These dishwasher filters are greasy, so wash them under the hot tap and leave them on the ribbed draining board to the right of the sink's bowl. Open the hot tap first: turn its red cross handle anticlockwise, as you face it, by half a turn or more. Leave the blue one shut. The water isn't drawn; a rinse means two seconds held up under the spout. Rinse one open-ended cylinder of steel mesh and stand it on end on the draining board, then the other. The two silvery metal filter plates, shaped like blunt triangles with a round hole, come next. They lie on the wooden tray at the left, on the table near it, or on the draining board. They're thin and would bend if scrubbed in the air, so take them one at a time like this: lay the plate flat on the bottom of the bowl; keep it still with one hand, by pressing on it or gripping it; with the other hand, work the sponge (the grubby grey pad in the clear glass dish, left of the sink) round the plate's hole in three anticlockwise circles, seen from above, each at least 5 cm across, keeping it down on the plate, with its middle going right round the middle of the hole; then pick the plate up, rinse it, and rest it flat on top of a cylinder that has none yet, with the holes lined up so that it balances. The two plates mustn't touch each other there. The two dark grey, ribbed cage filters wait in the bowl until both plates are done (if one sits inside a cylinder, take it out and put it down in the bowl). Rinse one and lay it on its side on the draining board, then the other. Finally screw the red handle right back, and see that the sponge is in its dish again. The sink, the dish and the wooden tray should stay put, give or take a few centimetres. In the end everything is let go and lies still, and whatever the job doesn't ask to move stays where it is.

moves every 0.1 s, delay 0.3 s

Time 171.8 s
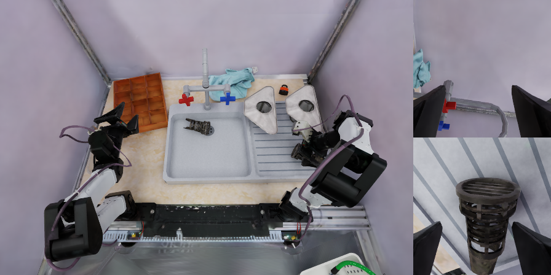C561 R590688333462590519549502587087 L415656368499502600472404501079

R423499497508504509500
R417509502508504510500
R417508514511505510500
R417504528512504510500
R417501538513504510500
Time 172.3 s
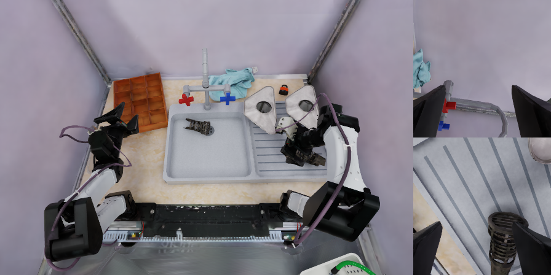C561 R564680329456586525542496591087 L415656368499502600472404501079

R420499548512505510500
R421498554513504510500
R423498561513504510500
R423494566515503511500
R422488574517502513500
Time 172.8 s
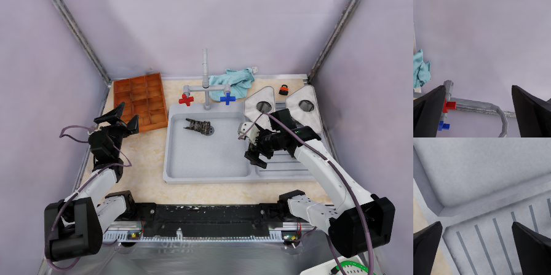C561 R531683334445580524532493595087 L415656368499502600472404501079

R420483579520501515500
R422485579520500516500
R424488577519499515500
R435490569517500514500
R443489562515500513500
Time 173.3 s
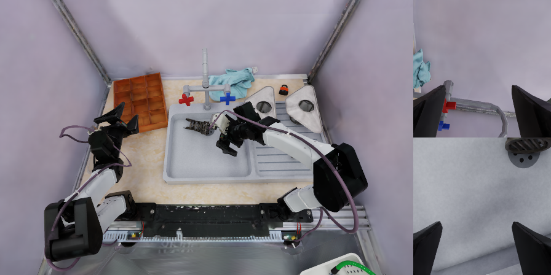C561 R505689352438574525528490596087 L415656368499502600472404501079

R457487547512501511500
R466485536510501510500
R475483525509501508500
R481483519508501507500
R484483516507501507500
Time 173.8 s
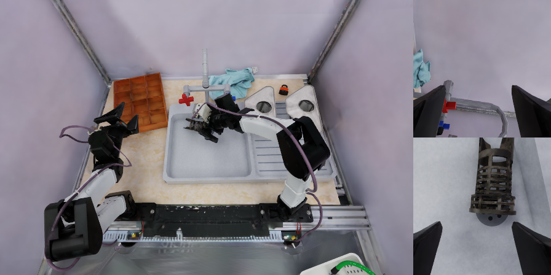C561 R490694369433568530526485595087 L415656368499502600472404501079

R486483515507501507500
R486484515507501506500
R486484515507501506500
R487486514506501506500
R490489511505501505500
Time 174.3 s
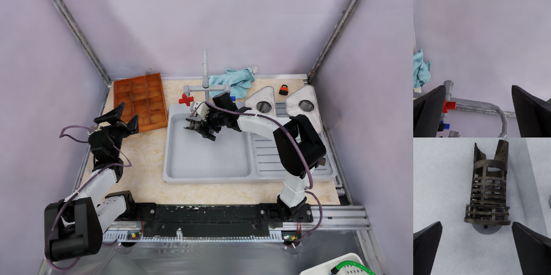C561 R488693370432567530526484595087 L415656368499502600472404501079

R495494507503501503500
R498497503
hold
hold
hold
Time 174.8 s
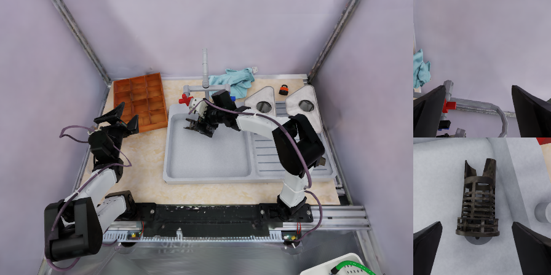C561 R485689373429561534528480594087 L415656368499502600472404501079

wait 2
R500507504501502500500
R498514508503503501500
R499527510502504501500
R502539508501504500500
R507543503499503498500
R510540500498502497500
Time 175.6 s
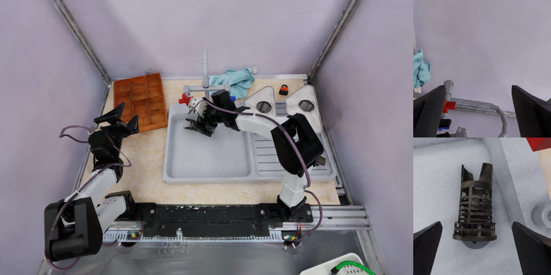C561 R483690376428559537529478593087 L415656368499502600472404501079

R510528500498502498500
R510519501
R510514500
R510512498
R510512498498502498500
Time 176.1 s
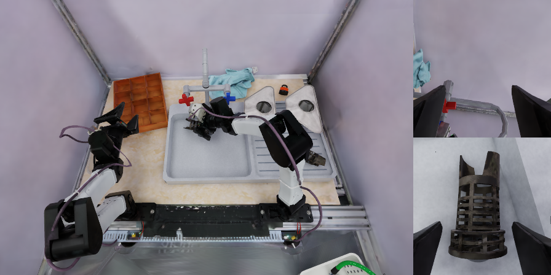C561 R483702376429560536530479593087 L415656368499502600472404501079

R511512497498502497500
R511512497498502497500
R511512497498502497500
R510511498498502497500
R508507500
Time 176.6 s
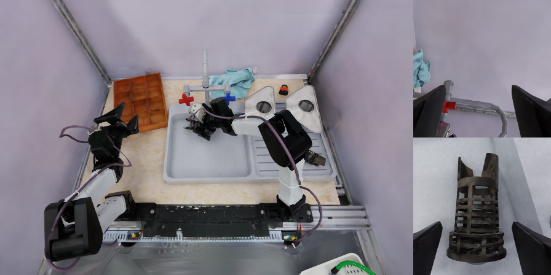C561 R483702376428559537530479593087 L415656368499502600472404501079

R505503501
R503502500
R501502498
hold
hold
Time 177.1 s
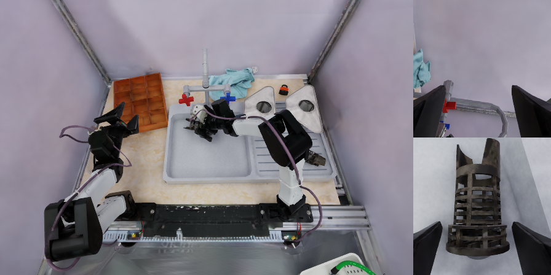C561 R485704376430561537531480593087 L415656368499502600472404501079

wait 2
R499500499500499500460
R499500499500499500460
R500500499500499500470
R500500499500499500480
R499500499500499500480
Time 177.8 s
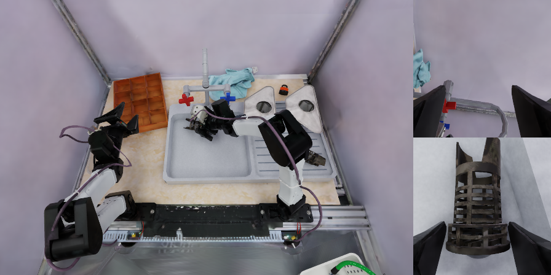C561 R485705376431562537531479593068 L415656368499502600472404501079

R499500499500499500480
R501491496498501500490
R503483492497503499490
R504467487498509501490
R507451484499514504490
R510450479501523509490
R511455479503529513490
R522462478505538516490
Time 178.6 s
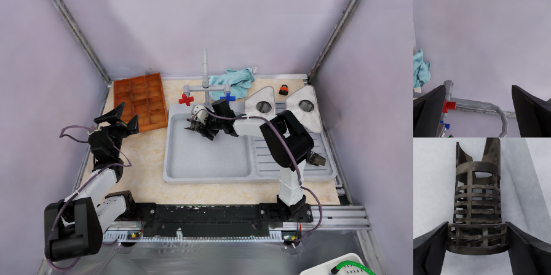C561 R487702373434564538535482592068 L415656368499502600472404501079

R530462481507544519490
R536442489513548524490
R537419499519551528490
R521406514524547530490
R508408522525543530490
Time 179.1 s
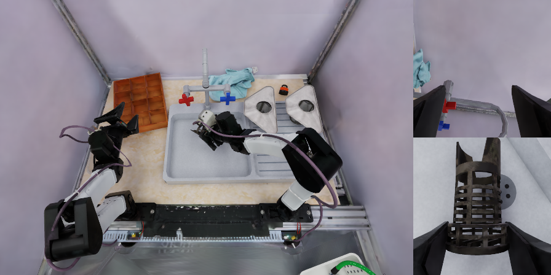C561 R497695358447560560566485574068 L415656368499502600472404501079

R492427527521535526490
R482440530518529522490
R477449529515520518490
R478457523512513515490
R487464515509509513490
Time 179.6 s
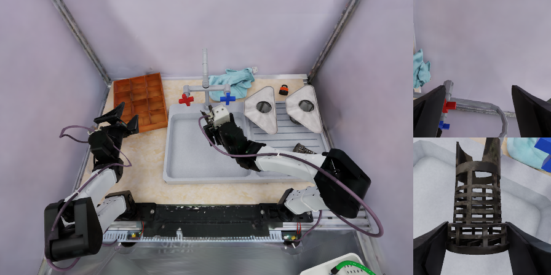C561 R499673360467533589592490538068 L415656368499502600472404501079

R492469510507507511490
R494471508506505510490
R494473506506504510490
R493474506506504509490
R494474506506503509490
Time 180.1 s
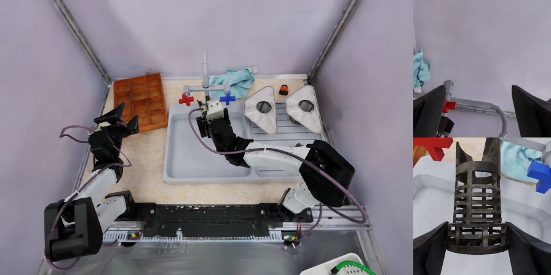C561 R495669365474526593595492529068 L415656368499502600472404501079

R494477505505503508490
R496484503503502506490
R499493501501501503490
hold
hold
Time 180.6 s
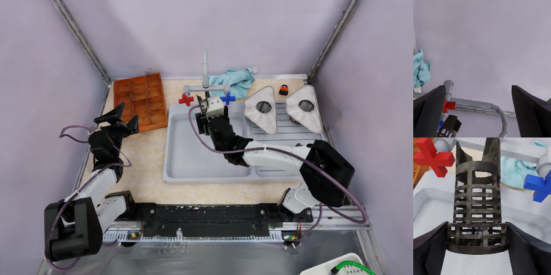C561 R493663366475519595597498526068 L415656368499502600472404501079

R501502500
R501502499
hold
hold
R501502499
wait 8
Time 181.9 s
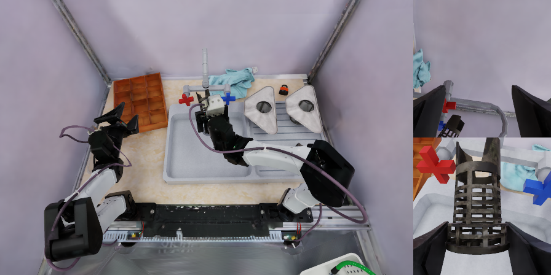C561 R493662366475519595597499526068 L415656368499502600472404501079

hold
hold
L504498503502496500508
L508496506504491500508
L528498510505490499506
L543500513505489498500
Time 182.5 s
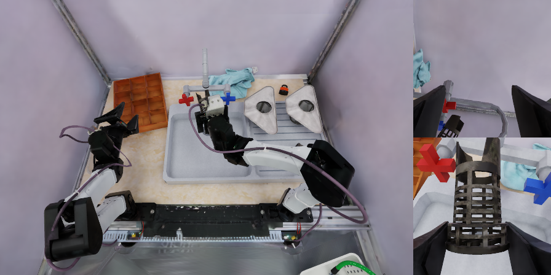C561 R493662366475519595597499526068 L415656368499502600472404501081

L556506516504490498500
L560506517504490498500
L562503520504491498500
L565499520505492498500
L558498517505493498500
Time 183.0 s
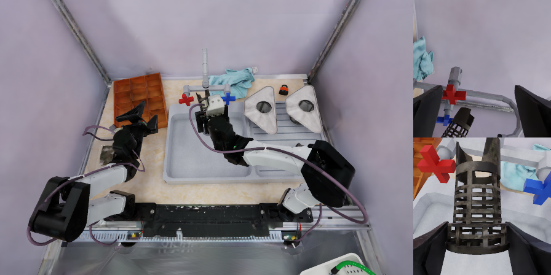C561 R493662366474519595597499526068 L440662372501504600473404504086

L551502514503494499500
L533502510502495500500
L523502507501497501500
R514502494497504498490 L510501504500497501500
R528502487495507497490 L504501502
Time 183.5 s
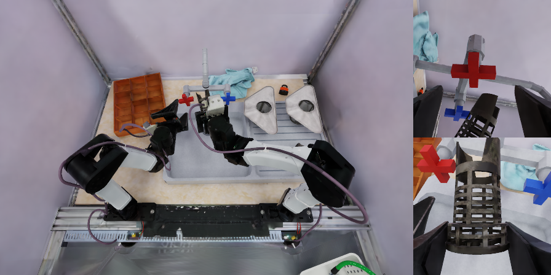C561 R493662366475519595597499526068 L467665378502502600472404502086

R551497476492512497490 L501502501
R569492468491517498490 L501503501
R580491463490520499490 L501503501
R585495460489522499490 L502503501
R586505459487523497490 L502503500
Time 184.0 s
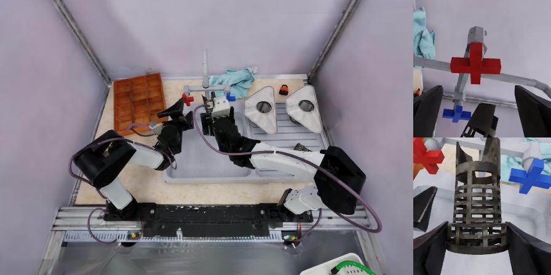C561 R504660361480523595598499520068 L469664379500501600472404501086

R587514459485523496490 L501504500
R586523460483524495490 L501505500
R586526461483524495490 L500504500
R584531463482524495490 L500504500
R580533465482523496490 L500502500
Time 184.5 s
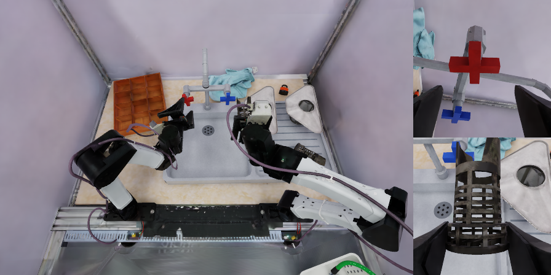C561 R532653345499531595600507499068 L470664379499500600472404500086

R575537469482524498490
R570543471481523500490
R548545482483520501490
R526543492485516503490
R497548505488508504490
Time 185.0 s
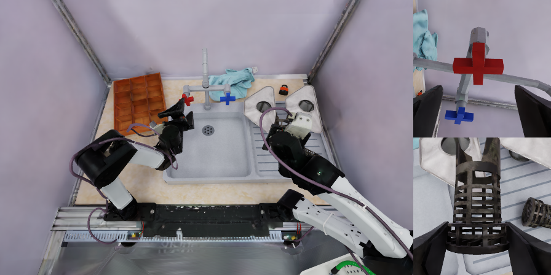C561 R563660333527545585594508467068 L470665379499502600473404501086

R483556513489505505490
R484558512492504503490
R487552510495502502490
R491536507500501502490
R495525506502501502490
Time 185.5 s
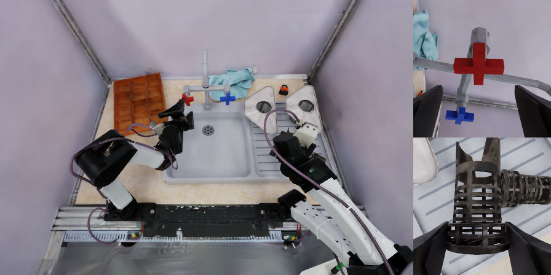C561 R568681331538560570588500452068 L470665379499502600473404501086

R497515505502501501490
R498511503500501500490
R499506503
R499503502
R499503502
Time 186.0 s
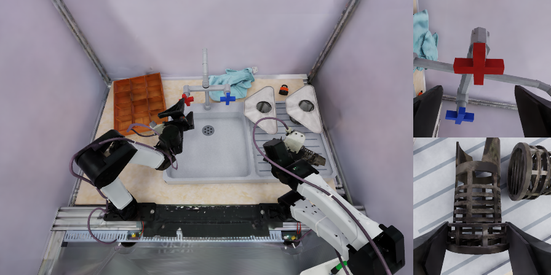C561 R567692332537562569588499453068 L470665379499502600473404501086

R500504501
R500504501
R500504500
R500503500
hold
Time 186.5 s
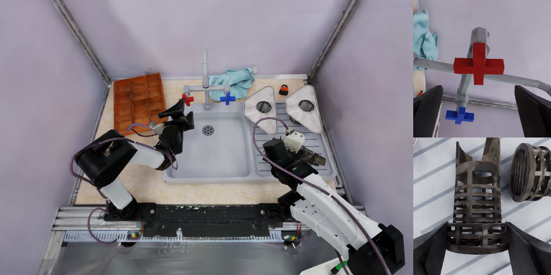C561 R566692332537562569588500453068 L470665379499502600473404501086

hold
hold
R502499500
R502499500
R502499500
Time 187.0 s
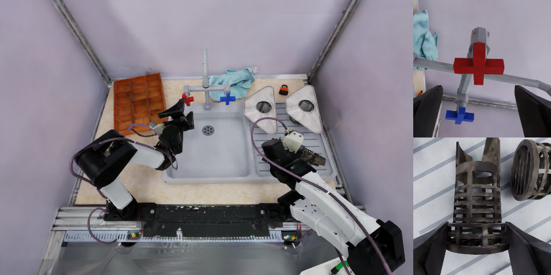C561 R566694332537563568588500452068 L470665379499502600473404501086

R502499500
hold
hold
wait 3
R500500500500500500520 L502500512500501502500
R500500500500500500520 L504502524500502505500
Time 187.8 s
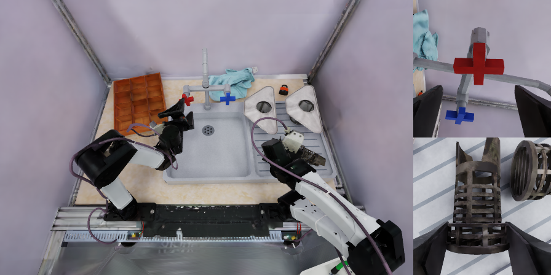C561 R566693332538563568588499452068 L470665379499502600473404501086

R500500500500500500519 L503501533500502504500
L502507536499502505500
R503491495497500498500 L502511527497502504500
R506482490494500497500 L503508519498502503500
R506458490495500497500 L504508511498502503500
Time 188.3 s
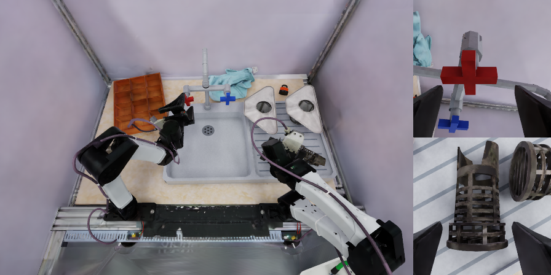C561 R566693332538562568587499452087 L469663386498499600474403499086

R504436493496500498500 L504509506498502503500
R501432497499500499500 L503511505497502503500
R501440497499500500500 L502510504498502502500
R501463495498500499500 L502509504498502502500
R501477495497500499500 L502509504498502502500
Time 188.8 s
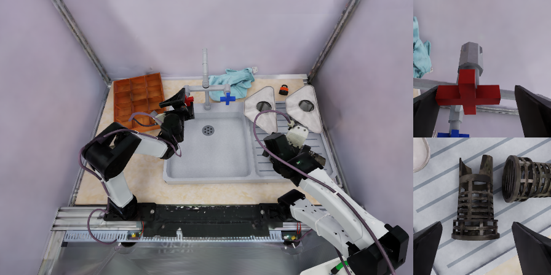C561 R566676333538562569587500451087 L470663390498499600475403499086

R501488495 L502507503
R501493496 L502504502
R500495497 L501502501
R500495497
R500495498
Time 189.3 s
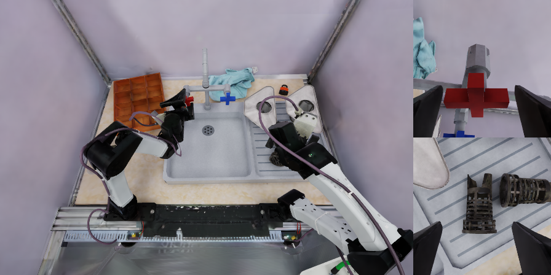C561 R566667333538561569588499452087 L470665391499501600476403501086

R500495498
R500495499
R499497499
hold
hold
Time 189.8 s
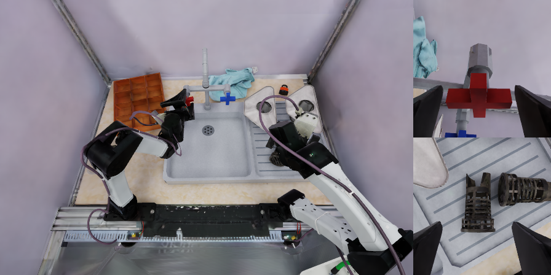C561 R567666333538562569587499452087 L470665391500501600477403501086

hold
hold
hold
L500499500500499500460
L500499500500499500460
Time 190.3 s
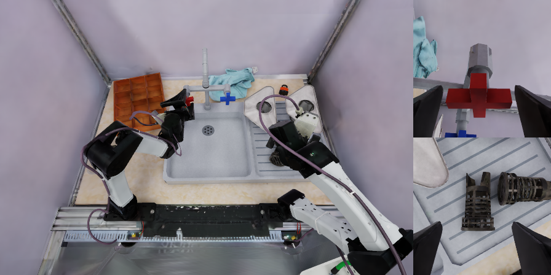C561 R566666332538562568587499452087 L470665391500501600477403501086

L500499500500499500469
L500500500500499500482
L499500500500499500482
L499500500500499500482
L499500500499499518490
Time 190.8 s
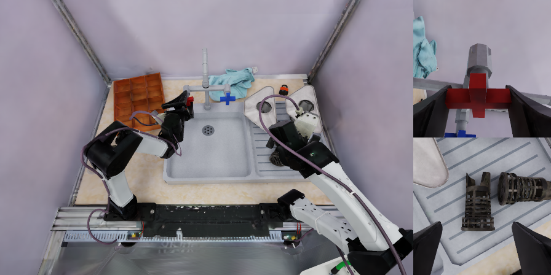C561 R566666332538562568587499452087 L470665391500501600477403501064

L500501500499499537490
L500501500498499557490
L500502500497499571490
L499502500497500578490
L498502500497500582490
L497501500497499583490
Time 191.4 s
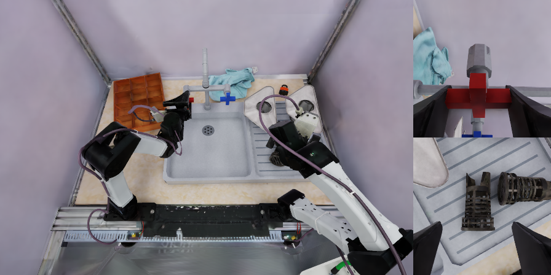C561 R566666332538562568587499452087 L470665391499501600512401501064

L498501500496500584490
L497501500496500584490
L496501500496500584490
L496500500496500584490
L496500500496500584490
